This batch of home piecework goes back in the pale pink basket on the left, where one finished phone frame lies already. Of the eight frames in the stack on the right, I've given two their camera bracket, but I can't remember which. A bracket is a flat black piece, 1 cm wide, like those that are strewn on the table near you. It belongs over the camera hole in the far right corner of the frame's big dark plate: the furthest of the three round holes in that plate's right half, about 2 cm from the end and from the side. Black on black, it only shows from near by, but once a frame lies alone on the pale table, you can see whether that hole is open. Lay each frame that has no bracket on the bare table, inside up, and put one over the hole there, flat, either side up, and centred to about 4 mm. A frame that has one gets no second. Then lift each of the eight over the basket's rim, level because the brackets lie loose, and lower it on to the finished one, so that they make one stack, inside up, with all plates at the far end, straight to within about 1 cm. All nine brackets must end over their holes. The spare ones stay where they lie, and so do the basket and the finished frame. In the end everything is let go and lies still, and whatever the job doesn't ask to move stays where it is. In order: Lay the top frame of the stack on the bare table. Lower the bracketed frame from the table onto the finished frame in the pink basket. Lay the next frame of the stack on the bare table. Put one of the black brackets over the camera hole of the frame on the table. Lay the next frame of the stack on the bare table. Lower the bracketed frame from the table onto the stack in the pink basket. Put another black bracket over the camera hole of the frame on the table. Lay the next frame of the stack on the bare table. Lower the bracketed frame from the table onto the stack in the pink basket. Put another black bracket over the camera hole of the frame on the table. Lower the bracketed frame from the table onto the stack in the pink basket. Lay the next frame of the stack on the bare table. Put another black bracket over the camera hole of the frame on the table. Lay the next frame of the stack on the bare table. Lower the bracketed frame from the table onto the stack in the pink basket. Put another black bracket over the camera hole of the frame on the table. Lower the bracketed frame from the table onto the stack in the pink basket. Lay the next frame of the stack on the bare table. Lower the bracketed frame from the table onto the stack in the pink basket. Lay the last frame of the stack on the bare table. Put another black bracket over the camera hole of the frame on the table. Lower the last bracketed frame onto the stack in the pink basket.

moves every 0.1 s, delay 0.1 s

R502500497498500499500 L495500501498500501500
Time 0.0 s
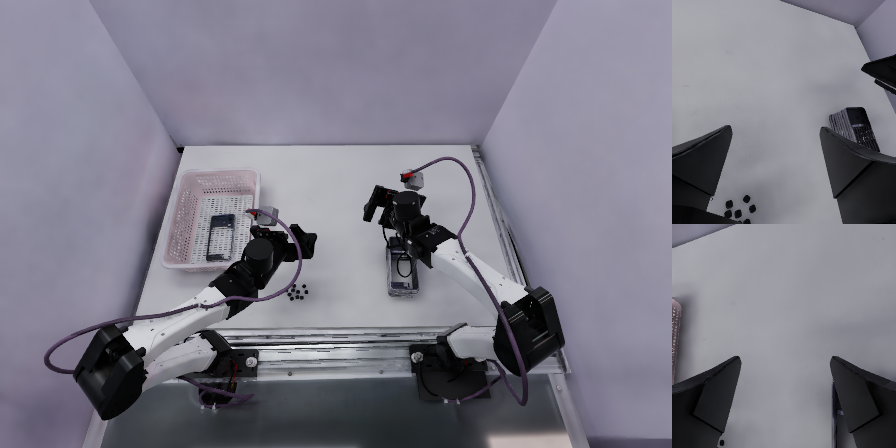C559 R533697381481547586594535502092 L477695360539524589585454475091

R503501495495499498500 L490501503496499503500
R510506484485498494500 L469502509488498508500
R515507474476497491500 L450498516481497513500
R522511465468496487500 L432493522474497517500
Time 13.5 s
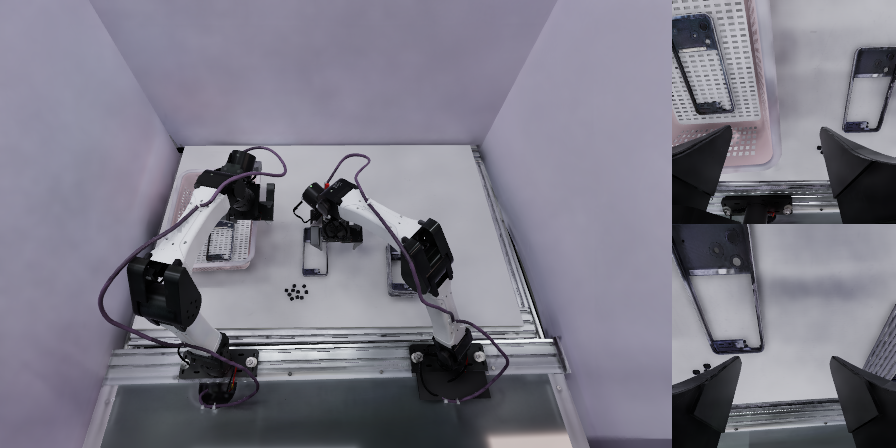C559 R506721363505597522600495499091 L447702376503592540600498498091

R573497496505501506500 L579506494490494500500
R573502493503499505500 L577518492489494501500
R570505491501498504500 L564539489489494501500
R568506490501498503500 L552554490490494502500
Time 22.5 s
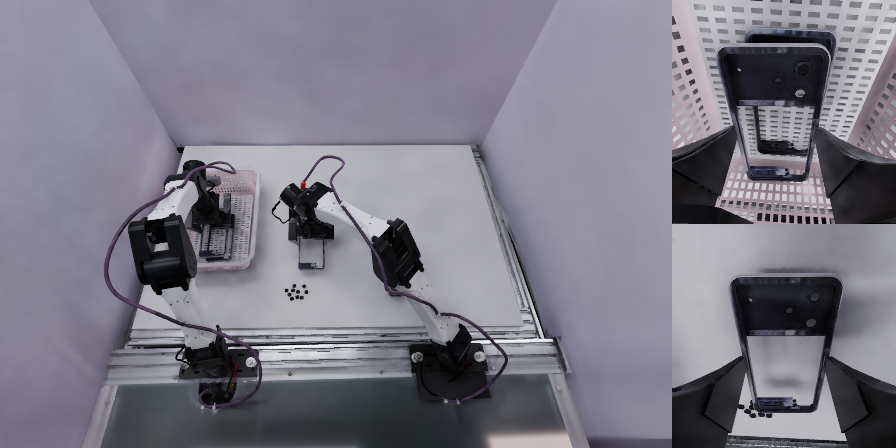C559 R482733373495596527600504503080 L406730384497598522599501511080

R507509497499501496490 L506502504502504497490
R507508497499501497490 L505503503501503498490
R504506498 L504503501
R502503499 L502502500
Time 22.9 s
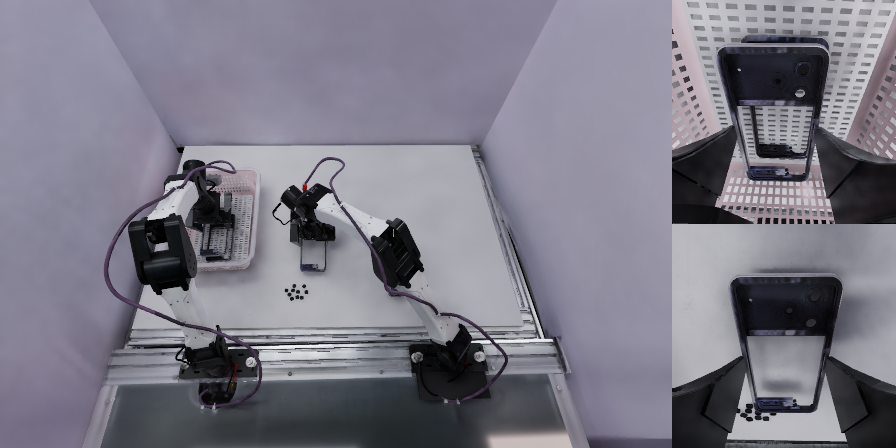C559 R484735373498597526600501502080 L407730386499597524600499509080

L502502500
R499499501
R499499501
hold
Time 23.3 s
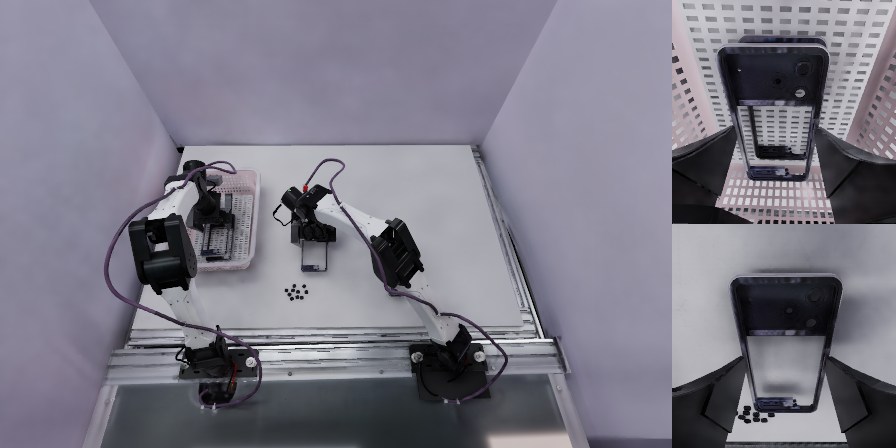C559 R484736373499597526600501502080 L408730386499597524600499508080

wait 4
R499500499 L500502500
R499502499 L501504500
R499509499 L501512500
R500514499 L502520499
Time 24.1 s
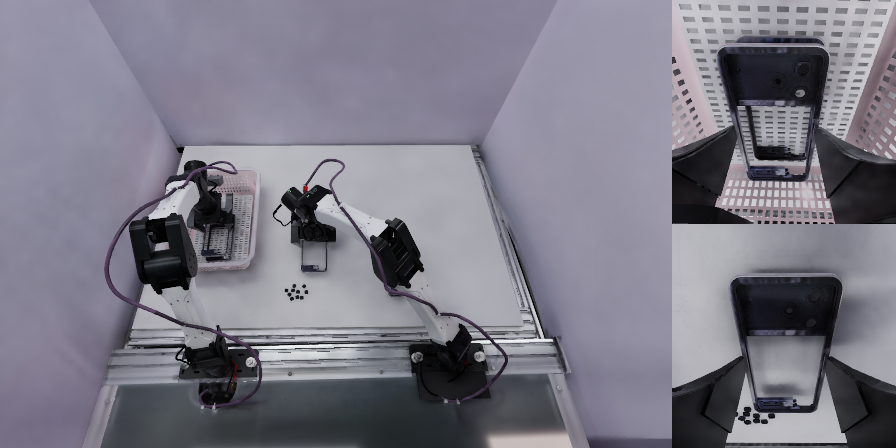C559 R484736373499597526600501502080 L408731386500597524600499508080

R499513499 L501521499
R498509501 L500517500
R496502502 L499508503
R496500502 L499503503
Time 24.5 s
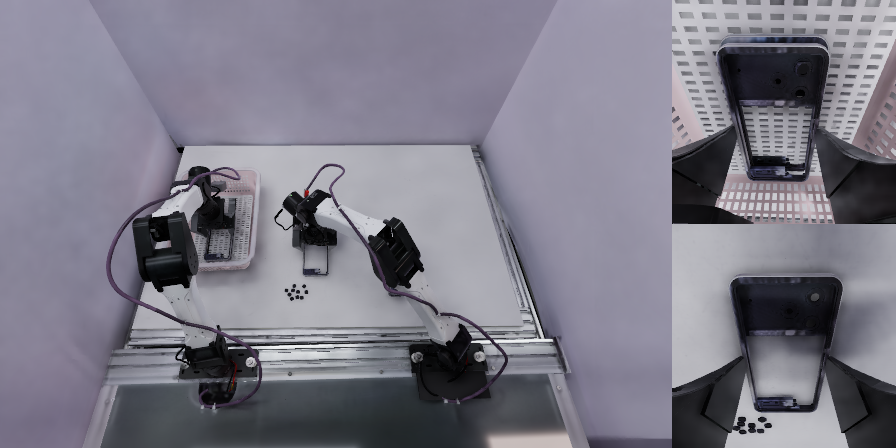C559 R485740372500597525600500502080 L409737385500597522600498507080

R497500501 L499501502
R497500501
R497499501
R497499501
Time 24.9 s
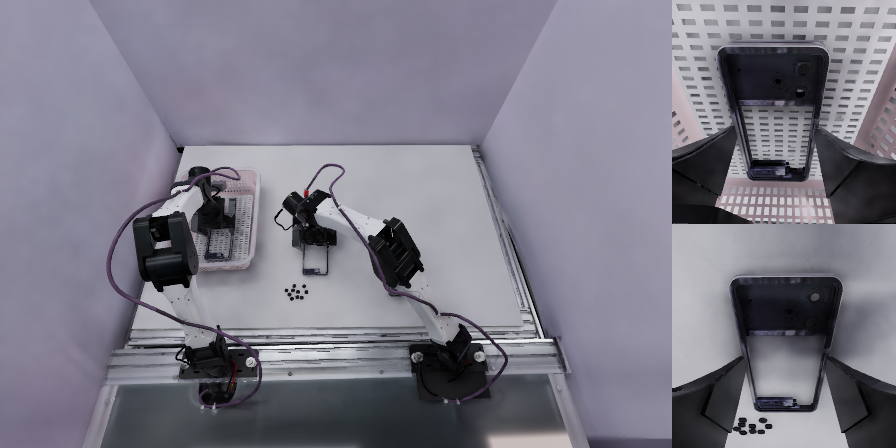C559 R485741372500597525600500502080 L409737386500597524600498507080

R497500501501500501514 L499500499500499501514
R497499501501500501512 L499500500500499501512
R497499501501500501511 L499500500500499501511
R499498500
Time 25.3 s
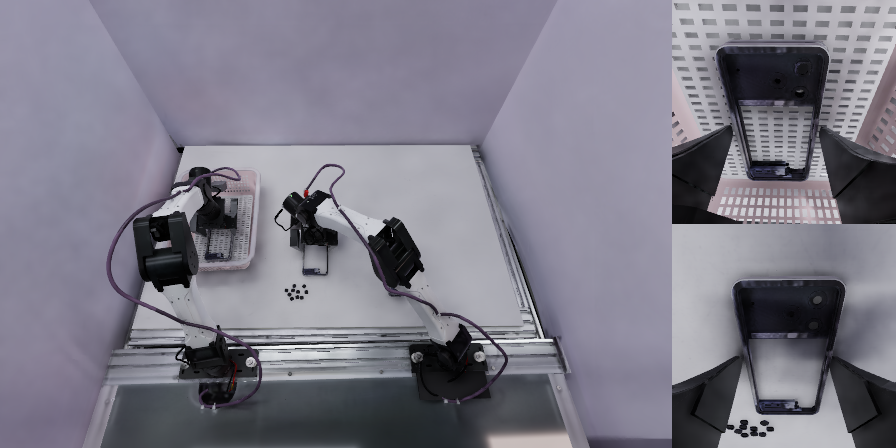C559 R484741373498596526600501501091 L409737385500597524600498507090

R501498498
R502498498
R502498498
R502498498
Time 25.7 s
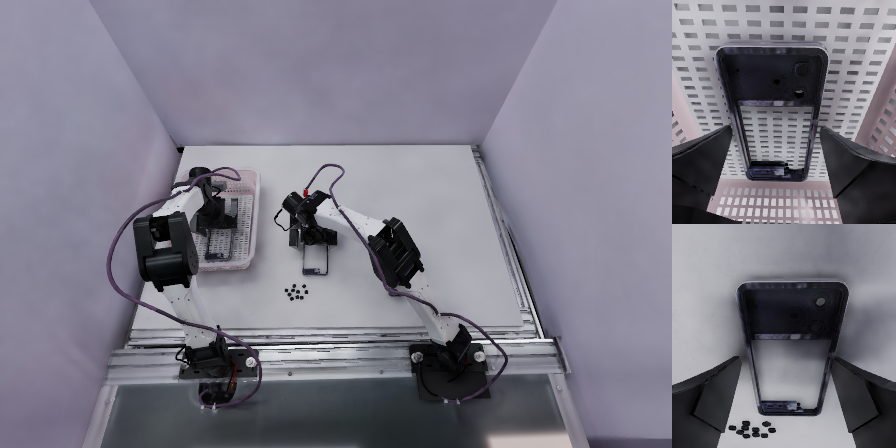C559 R484741373498596527600502501091 L409737386500597524600498508091

R502498498
R502492499 L500494500
R501486500 L500489500
R500465501 L501466499
R498446503 L501444499
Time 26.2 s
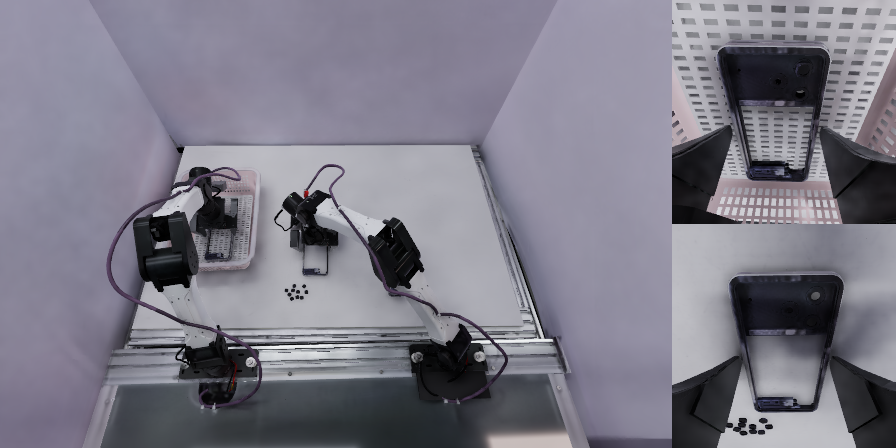C559 R485740372500597525600500502091 L409737385499597523600499508091

R500442502 L512418492
R506451497 L523401484
R530478488496500496500 L544409461
R549495483495500495500 L558423445
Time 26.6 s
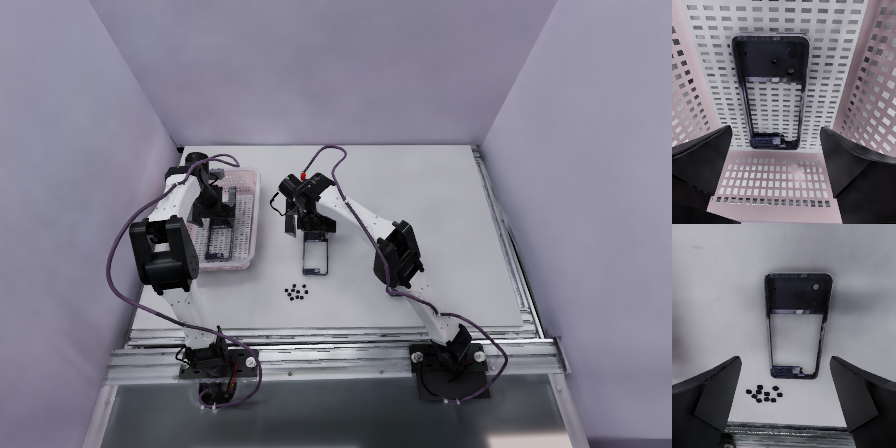C559 R482723374495595530600505502091 L410724386499597524600499508091

R571501479497501496500 L566453433498500498460
R578491486 L567477428496499498460
R578484495506502507500 L565495428494502499460
R575485499507501508500 L564499433495506500477
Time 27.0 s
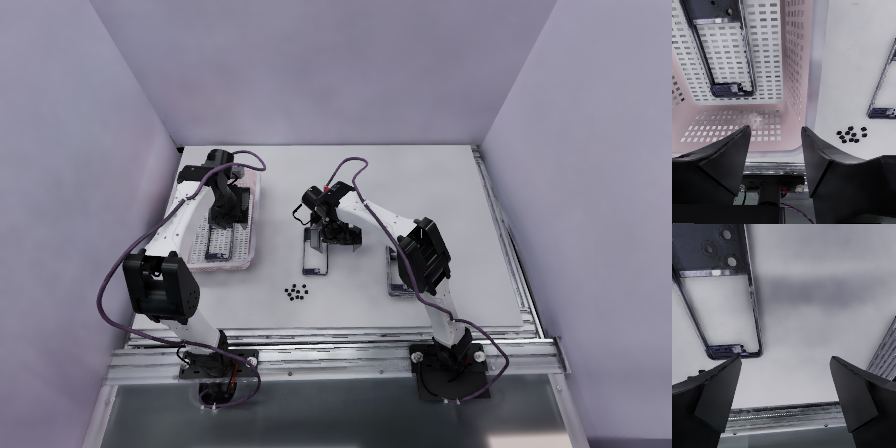C559 R506724363506598521600494499091 L434704369501596527600498502051

R574494496506500507500 L564498438498511500481
R575501491503499505500 L563496439499515500491
R573504489502498504500 L560504441500516500500
R570503489502498504500 L558512443500517500500
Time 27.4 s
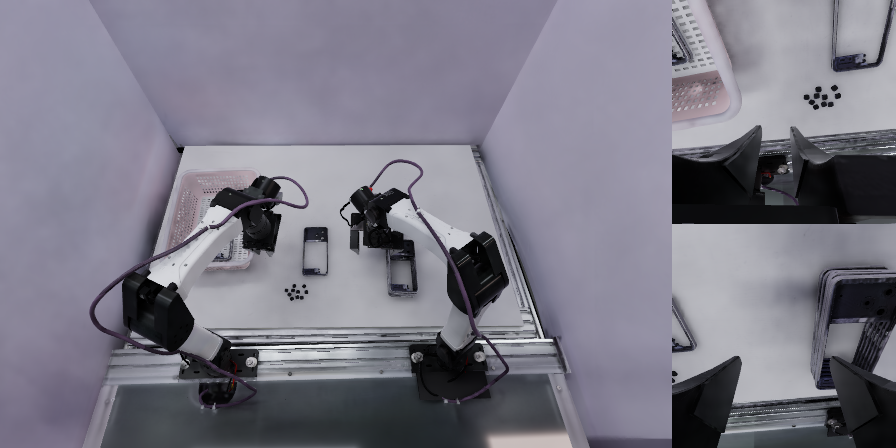C559 R533721359505597525600497494091 L458705350506597524599498484031

R551508493502496504500 L542533456500512500500
R534513496502495504500 L531547472501507499500
R513517501501494504500 L516554491503501498500
R502520503501495504500 L509553504505498497500
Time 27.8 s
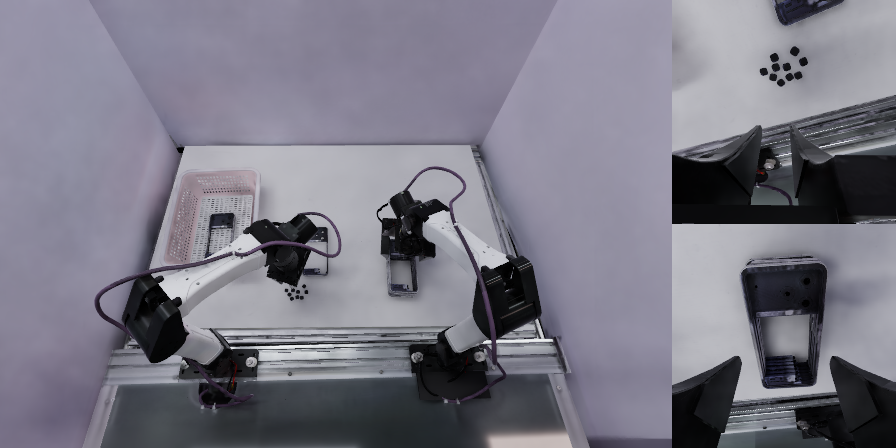C559 R551722355505597526600497492091 L471717333507598518594499467031

R498514505501496504500 L509538511506498496500
R497510506501497504500 L509527512505499497500
R497506505501498504500 L509513512505499497500
R498506504500498503500 L507506509504499498500
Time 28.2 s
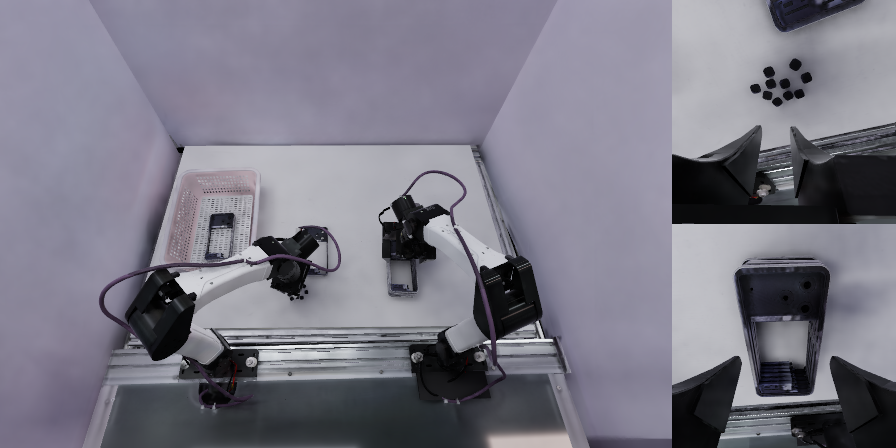C559 R551725355503596527600498495091 L472729333508598520595498469031

R498506503500499503500 L503502506
R499506502499499503500 L501501503
R499506502 L500502502
R499504501 L499502501
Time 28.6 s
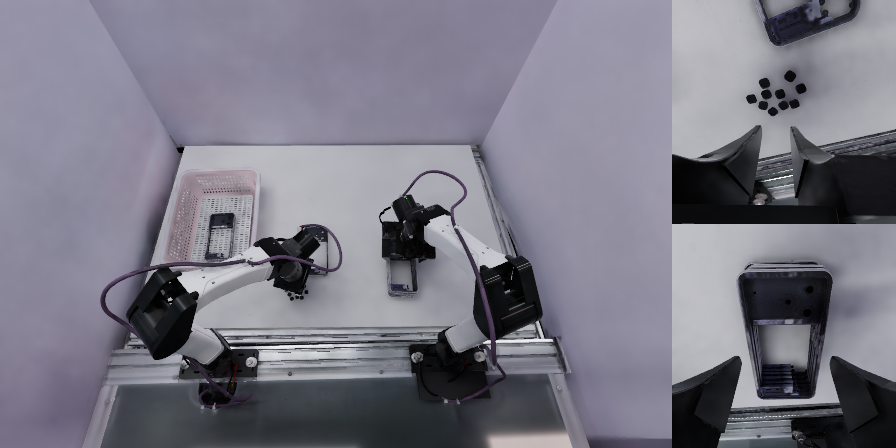C559 R551726356502596527600500495091 L473730335510597522595497469031

R499503500 L499502501
R499503499
R500502499
hold
